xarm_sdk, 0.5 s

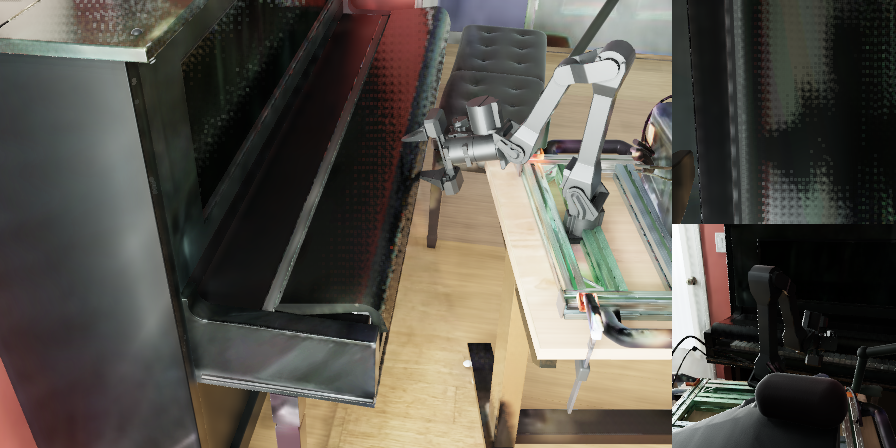R 339 -162 83, 89 -32 -33, -33 7 -94, 83. Camera 462 1209 918, 3 -80 -60, -100 -3 0
arm.set_servo_cartesian([339.3, -161.6, 82.9, -109.6, -2.4, -109.2])
arm.set_gripper_position(821)

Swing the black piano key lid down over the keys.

arm.set_servo_cartesian([337.3, -160.6, 64.0, -110.3, -2.2, -109.2])
arm.set_gripper_position(807)
